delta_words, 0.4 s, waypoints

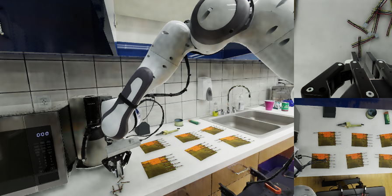R -150 407 497, 2 100 -2, -83 1 -56, 20. Camera 424, -1 13 99, 100 5 0

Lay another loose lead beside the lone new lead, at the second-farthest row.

R down 8 tipaway 1 ccw 1 tipleft 1 close 1
